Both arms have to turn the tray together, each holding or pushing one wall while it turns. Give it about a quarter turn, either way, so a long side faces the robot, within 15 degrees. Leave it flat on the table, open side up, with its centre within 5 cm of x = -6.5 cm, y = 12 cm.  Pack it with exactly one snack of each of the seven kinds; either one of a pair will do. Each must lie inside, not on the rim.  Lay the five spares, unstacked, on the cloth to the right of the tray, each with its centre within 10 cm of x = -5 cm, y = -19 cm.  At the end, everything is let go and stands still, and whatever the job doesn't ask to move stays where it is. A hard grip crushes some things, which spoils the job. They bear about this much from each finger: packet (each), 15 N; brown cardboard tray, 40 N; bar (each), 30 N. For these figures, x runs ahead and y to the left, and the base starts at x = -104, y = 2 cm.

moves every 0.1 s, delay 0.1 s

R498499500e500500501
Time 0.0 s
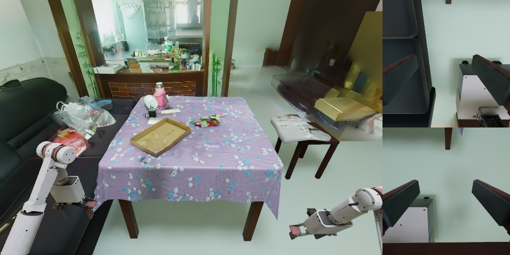C531 R597665337498597525600501503078e614652262 L396662352500600499600500502078e390640289 E500532

R495499502500500501500e499499503 L498501499
R489498504500501502500e498499506 L498501499
R481497505500502503500e496499509
R475495507500502505500e494498511
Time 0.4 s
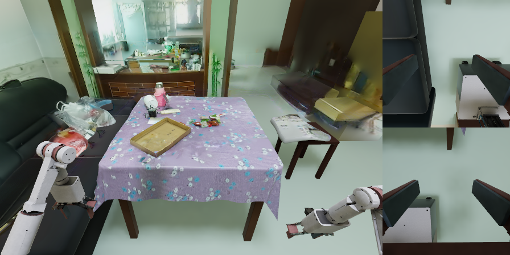C531 R592664338496597525600504500078e613651264 L396662352500600499600500502078e390640289 E500532

R470494508500502506500e493497514
R465492508500502506500e492497516
R460490507499502507500e491496519
R457489507499503507500e490495521
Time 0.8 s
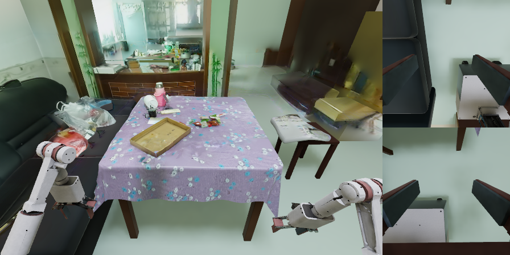C531 R577661341487596525599515496078e609650271 L396662352500600499600500502078e390640289 E500532

R454488506499504507500e489494522
R451487504498503508500e488493524
R450485502497503507500e487491526
R450484500496504507500e486489527
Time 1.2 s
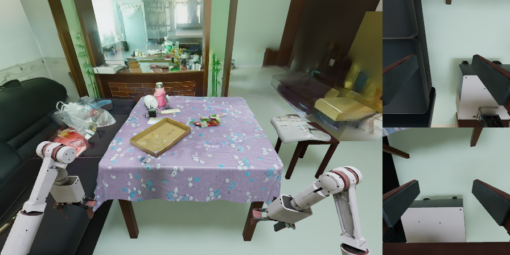C531 R559656342478595523596525489078e605648278 L396662352500600499600500502078e389640289 E500532

R450484497496504506500e485488527
R451484494495504505500e485487527
R452484491494504505500e485485528
R454484489494504504500e485484528
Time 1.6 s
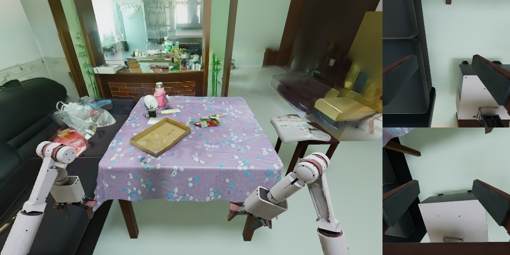C531 R535649339469594516592534479078e597642291 L396662352500600499600500502078e389640289 E500532

R457485486494505502500e485483528
R461487484493505500500e485481527
R464488483493505499500e485480526
R468489482494506498500e485480525
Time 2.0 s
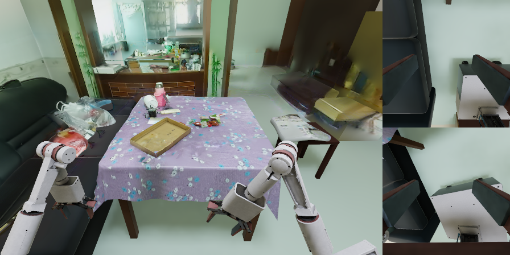C531 R519644333468594510589533468078e592636300 L396662352500600499600500502078e389640289 E500532

R472491482494506497500e486479524
R476493482494507496500e486478522
R481495482495508495500e487478521
R484496482495507494500e487478520
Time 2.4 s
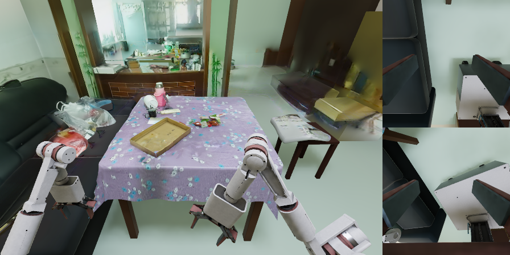C531 R507640323474596503585524454078e584627311 L396662352500600499600500502078e389640289 E500532

R488497484496507493500e487477519
R491498486497508493500e488478517
R494499487497509493500e489479515
R496499489498509492500e490479514
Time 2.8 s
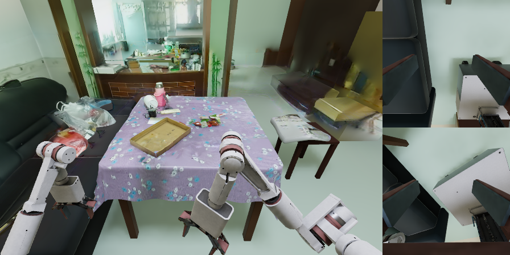C531 R503639317482598500581515443078e580619317 L396662352500600499600500502078e389640289 E500532

R498500491499508492500e490480513
R499500492499507493500e492482511
R501500493499507494500e494484509
R502500495500506494500e494486508
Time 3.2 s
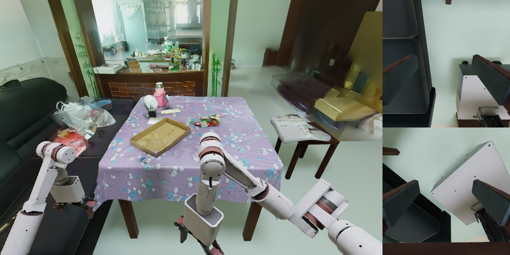C531 R501639312492600499574505433078e576612322 L396662352500600499600500502078e389640289 E500532

R502501497501505495500e495488506
R502501498501505496500e497491505
R502500499500503497500e498493503
Re499496502
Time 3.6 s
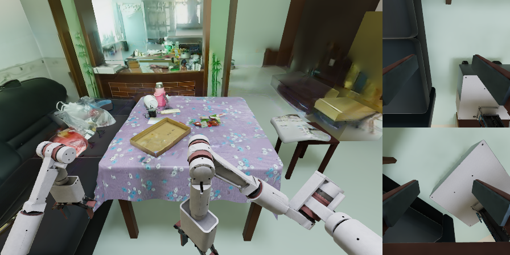C531 R502640310498600499569501428078e574607324 L396662352500600499600500502078e389640289 E500532

Re500498501
R502501501
R502501501
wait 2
Re505490505
Re509484505
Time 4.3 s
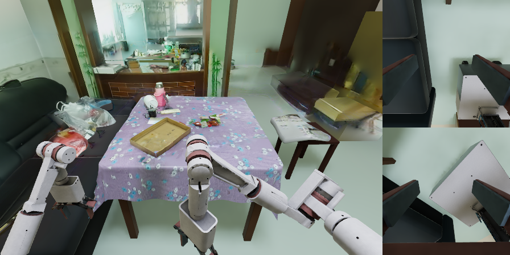C531 R502640310499600499569500428078e574605324 L396662352500600499600500502078e389639289 E500532

Re510481503
R501498500e509480502 L500498499
Re510480502
R500502500e511481502 L500502500
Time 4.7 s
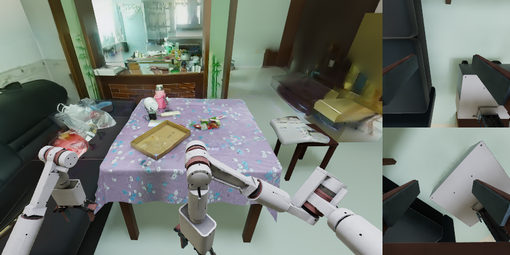C531 R504644309499600499568500427078e579605324 L398666351500600499600500502078e391641285 E500532

R500504500e510482502 L500504499
R500505499e510483501 L500506499
R501506500e510483501 L500506500
R501506500e510483501 L500506499
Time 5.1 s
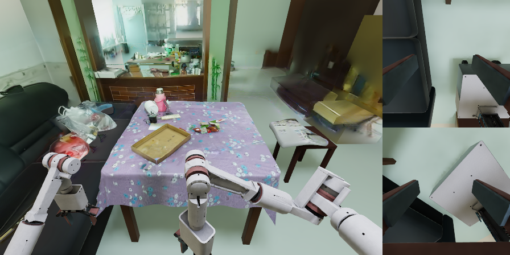C532 R501651309499600499569500427078e580606325 L396674351500600499600500502078e388644282 E500532

R500506500e509483501 L500506500
R500506500e508483500 L500506500
R501506500e508484500 L500506500
R501506500e508484501 L500506499
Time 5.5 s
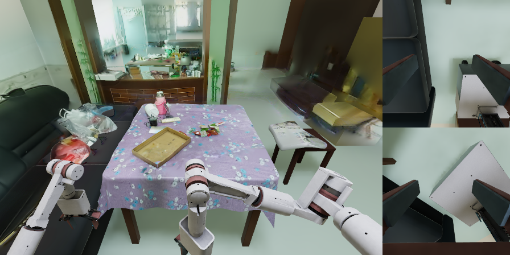C531 R502658309499600499568500427078e583607325 L397680351500600499600500502078e389646279 E500532

R500507499e506484500 L500506500
R500507500e506484500 L500506500
R501506500e506484500 L500506499
R501505500e505484500 L500506499
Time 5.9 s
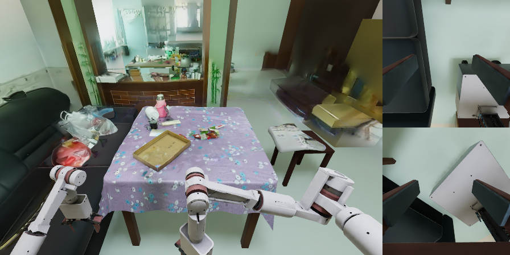C531 R504661312499600499569500428078e587604329 L398683353500600499600500503078e391644278 E500532

R500506500e504488500 L500506500
R500506500 L500506500
R500506500 L500506500
R500506500 L500506500
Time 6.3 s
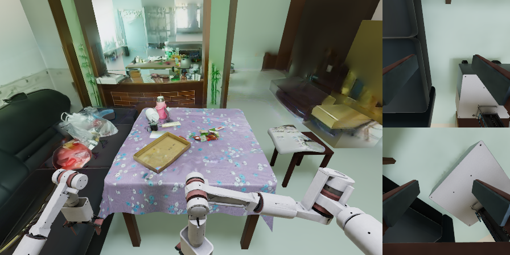C532 R504670305499600499569500427078e588609322 L398693348500600499600500502078e390650271 E500532

R500504500 L500504501
hold
hold
hold
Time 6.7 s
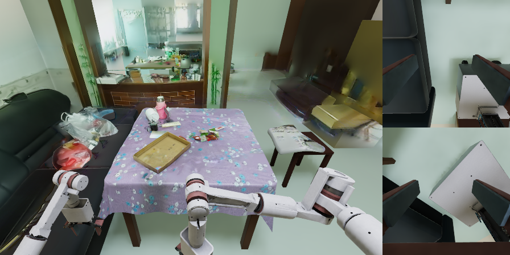C532 R504671305499600499569500427078e588609322 L398694348500600499600500502078e391650272 E500532

hold
L509500504500502499500e502498504
L535498515500507497500e510494515
L567495527500514494500e520488530
L597489534500520492500e529481543
L615481534500524493500e536472552
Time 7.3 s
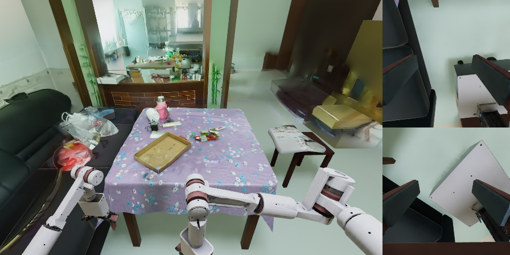C531 R506673308499600499569500428078e590611325 L419695358505600498599494487078e397648282 E500532

L623473528501527495500e542463556
L620468520502528497500e545455555
L610467512502526500500e545449551
L593468507503523504500e544445545
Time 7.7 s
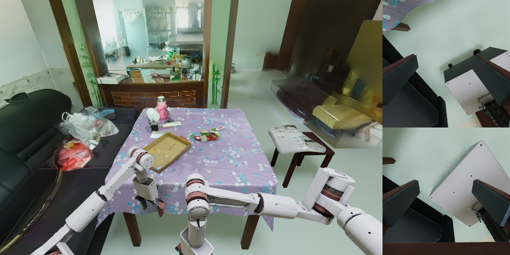C531 R506673308499600499569500428078e590611325 L469685369511599496586488451078e413633304 E500532

L573470504504520506500e541446536
L553475503505515506500e534453526
L535481503504510506500e525463517
L519489502503506504500e516477509
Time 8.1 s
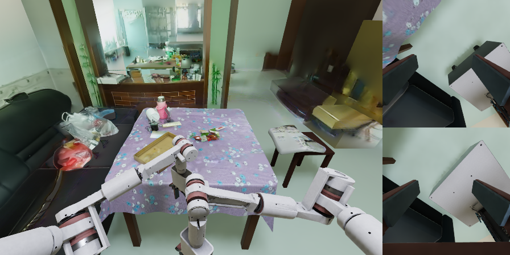C531 R506673308499600499569500428078e590611325 L499674371502600499570498428078e429613318 E500532

L507494502502502501500e506491503
L501498500
hold
hold
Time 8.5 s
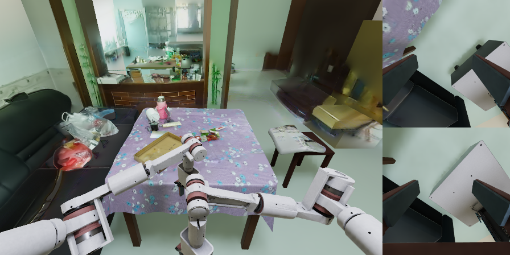C531 R506673308499600499569500428078e590611325 L501672371501600501568500427078e432609320 E500532

hold
B505500500
B510500502
B515500503
B518500503
B519500504
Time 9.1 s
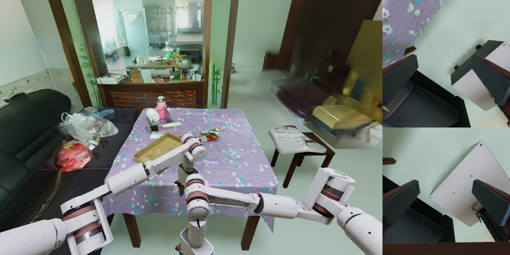C531 R506673309499600499569500428078e590611326 L501672372501600501568500427078e431609321 E500532

B520500504
B520500504
B520500504
B520500504
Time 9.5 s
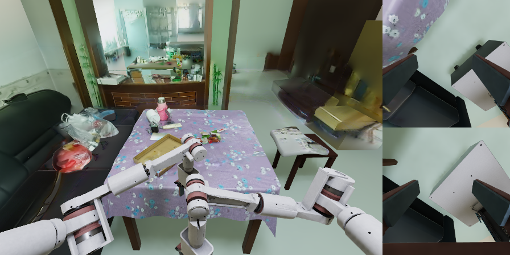C532 R503669309499600499569500427078e587607325 L498668372501600501568500427078e429605321 E500532

B519500504
B519500504
B519500504
B519500504
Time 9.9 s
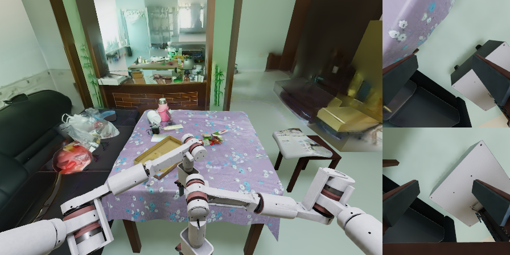C531 R502671311499600499569500427078e586610327 L498671374501600501568500427078e428608323 E500532

B520500505
B520500505
B520500505
B519500505
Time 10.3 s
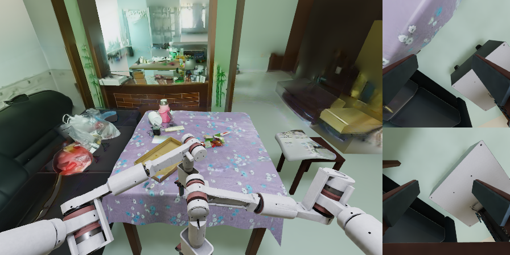C532 R503670310499600499569500427078e587608327 L498669373501600501568500427078e429606322 E500532

B519500504
B519500504
B519501504
B520501504
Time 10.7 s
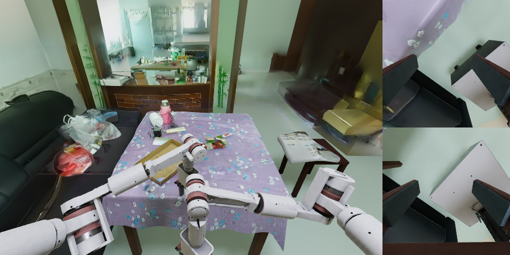C531 R504666308499600499568500427078e588604324 L499665371501600501568500426078e430602321 E500532

B520501504
B520501504
B520500504
B519500505
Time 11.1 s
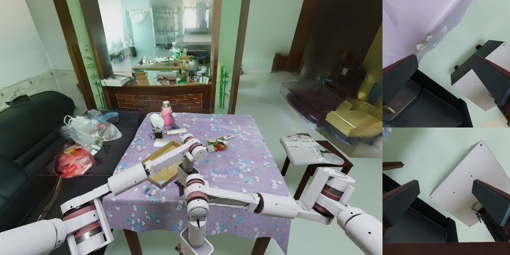C531 R503670307499600499568500427078e587608323 L498669370501600501568500427078e429606319 E500532

B519500505
B519501505
B519501504
B520501504
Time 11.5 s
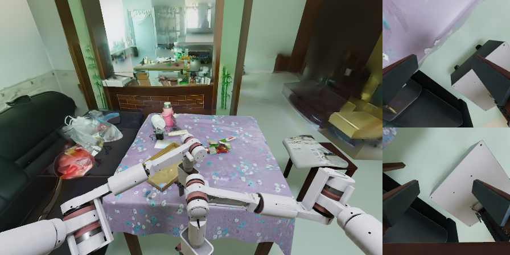C531 R501670311499600499568500427078e585608327 L496669374501600501568500426078e427606323 E500532

B520501504
B520501504
B520501505
B519501505
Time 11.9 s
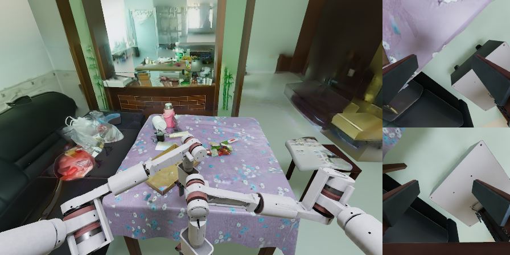C531 R503671305499600499569500428078e587609322 L498670368501600501568500427078e429607317 E500532

B519500504
B519500504
B519500504
B520501505
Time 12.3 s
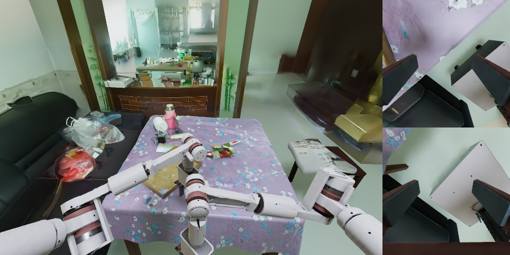C531 R503670311499600499569500428078e587608328 L498669374501600501569500427078e428606323 E500532

B520501505
B520501504
B520501504
B519500504
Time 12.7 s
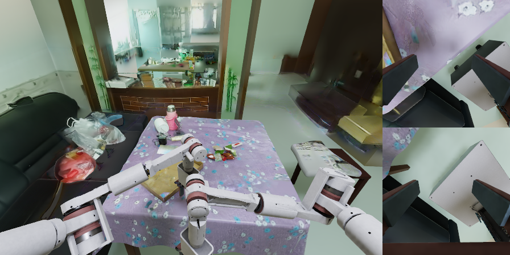C532 R503671310499600499569500428078e587609327 L498670373501600501568500427078e429607322 E500532

B519500504
B519500504
B519501505
B520501505
